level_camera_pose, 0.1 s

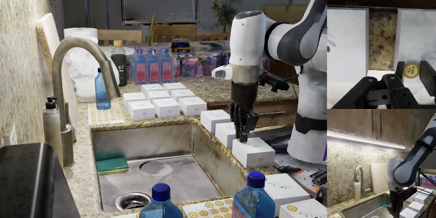R 225 399 938, 2 100 1, 26 0 -97, 18. Camera 459, 0 32 95, 100 0 0
R556600485502600501526500403018

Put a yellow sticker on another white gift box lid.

R556600485502600501526500403008
